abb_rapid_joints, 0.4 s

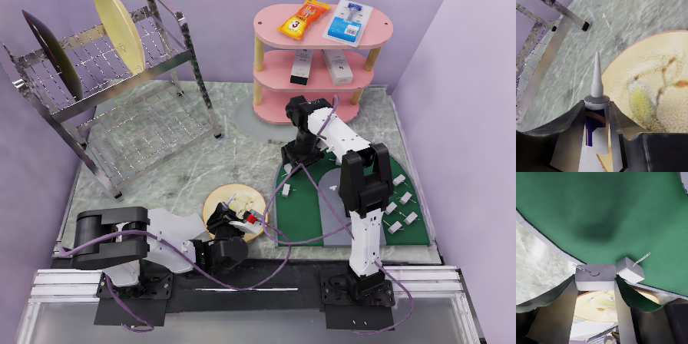R joints 22 121 101 -71 0 81, 355 -123 75, -2 -1 -100, -86 -51 2, 38. L joints -80 93 24 39 -71 13, 206 72 87, 98 -11 -16, -19 -73 -65, 26. Camera -175 -9 962, 50 -1 -87, 2 -100 3
T_ROB_R: MoveAbsJ [21.8,120.5,100.8,-71.2,-0.1,81.3], vmax, fine, tool0;
T_ROB_R: g_MoveTo 38.1;
T_ROB_L: MoveAbsJ [-80.1,93.1,24.1,39.3,-71.3,13.4], vmax, fine, tool0;
T_ROB_L: g_MoveTo 25.7;

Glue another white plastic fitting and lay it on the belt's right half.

T_ROB_R: MoveAbsJ [28.5,124.9,114.8,-80.8,-0.2,46.8], vmax, fine, tool0;
T_ROB_R: g_MoveTo 0.0;
T_ROB_L: g_MoveTo 0.0;
